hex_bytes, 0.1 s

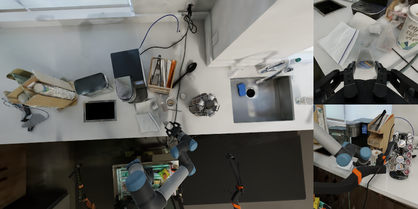R 99 1410 -93, -56 69 46, 66 3 75, 46. Camera 1470, 0 100 6, 100 0 0

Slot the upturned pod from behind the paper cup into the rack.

8007FA802800800800EDB
